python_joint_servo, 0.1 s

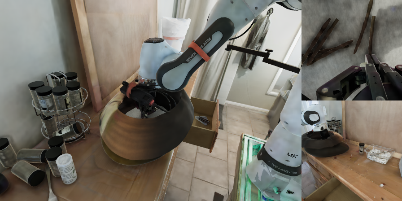R joints -26 11 31 -134 -14 147 114, 537 51 316, 9 -1 -100, 99 -11 9, 4. Camera 240 594 789, 37 -76 -53, -88 -48 6
arm.servo_j([-0.456, 0.195, 0.549, -2.334, -0.249, 2.569, 1.983])
arm.gripper.move(0.004)

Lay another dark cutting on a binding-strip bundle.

arm.servo_j([-0.479, 0.047, 0.583, -2.333, -0.094, 2.448, 1.860])
arm.gripper.move(0.000)
